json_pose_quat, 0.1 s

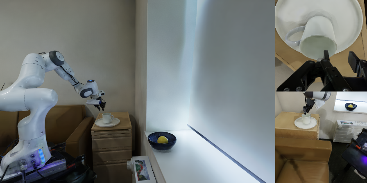R 661 293 355, 42 16 -89, -35 94 0, 42. Camera -199 -850 737, 78 61 -14, 61 -79 0
{"arm": {"position": [0.661, 0.293, 0.355], "rotation": [0.229, -0.171, 0.957, 0.043], "gripper": 0.042}}

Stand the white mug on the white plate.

{"arm": {"rotation": [0.228, -0.175, 0.957, 0.042]}}
